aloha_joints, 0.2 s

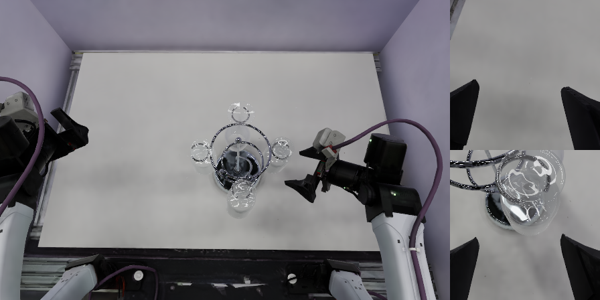R joints -8 65 52 -40 -60 -45, 267 -205 200, 42 81 -40, 88 -48 -5, 86. L joints 15 67 57 -24 5 -13, 343 379 213, 82 13 -56, 30 -93 22, 86. Camera 71 -37 850, 35 2 -94, 2 -100 -1
[0.254, 1.163, 1.002, -0.424, 0.087, -0.222, 0.99, -0.145, 1.127, 0.906, -0.695, -1.042, -0.793, 1.00]

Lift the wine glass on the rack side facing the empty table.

[0.254, 1.163, 1.002, -0.424, 0.087, -0.222, 0.99, -0.075, 1.242, 0.895, -0.553, -1.048, -0.845, 1.00]
